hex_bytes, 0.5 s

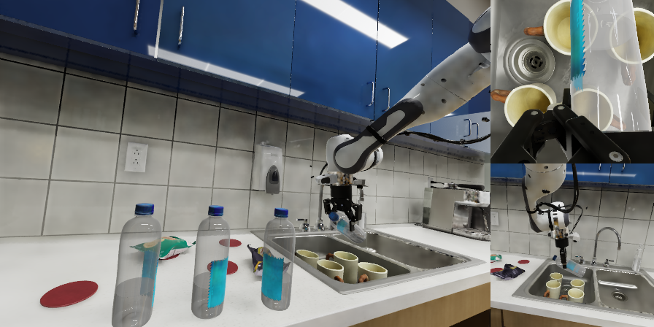R 386 162 768, 15 98 10, 55 0 -84, 66. Camera 271, -1 -6 100, 100 -8 0

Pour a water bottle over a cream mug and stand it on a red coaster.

6BD7FF67F80A2F4802B23
